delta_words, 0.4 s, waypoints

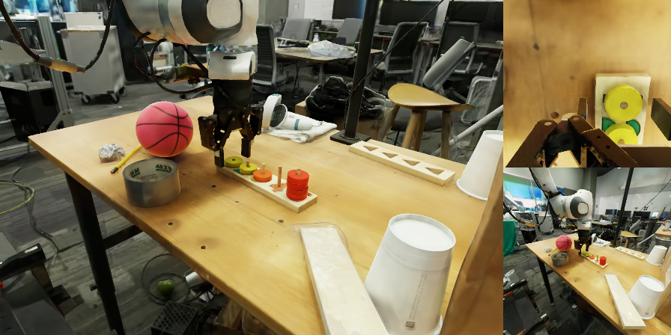R -32 276 600, 0 100 0, 72 0 69, 62. Camera 305, 1 44 90, 100 -2 0

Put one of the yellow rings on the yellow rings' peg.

R right 1 down 2 away 4 tipaway 0 open 1
